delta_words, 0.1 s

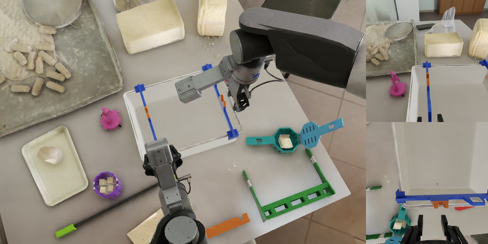R 124 810 339, 1 100 0, -25 0 97, 30. L -60 842 227, -25 53 81, 95 -2 31, 27. Camera 968, 0 94 33, 100 0 0

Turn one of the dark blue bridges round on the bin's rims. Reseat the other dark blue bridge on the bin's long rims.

R left 12 up 1 away 3 ccw 1 close 1 L right 0 close 1
